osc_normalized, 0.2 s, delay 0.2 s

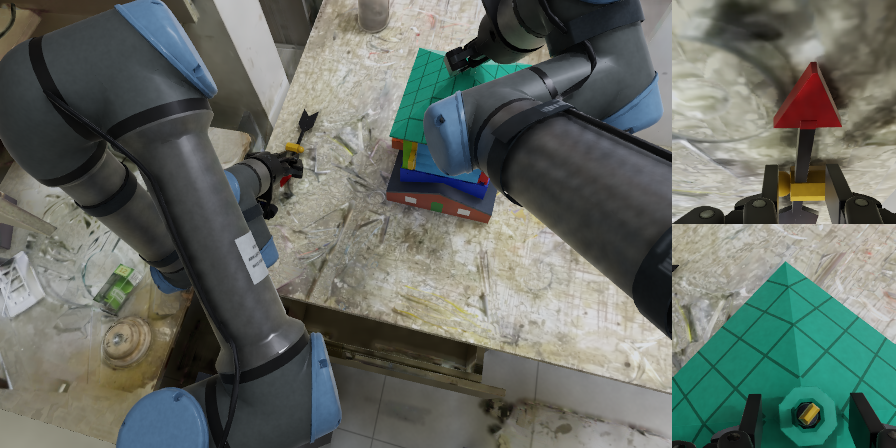R 616 -12 335, 41 30 -86, 59 -81 0, 46. L 575 349 27, 70 -6 -71, 10 100 1, 26. Camera 91 7 885, 36 21 -91, 23 -96 -13

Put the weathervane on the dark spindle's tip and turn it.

[0.000, 0.000, 0.000, 0.000, 0.000, 0.000, -0.05, 0.005, -0.003, -0.008, 0.000, 0.000, 0.000, 0.40]
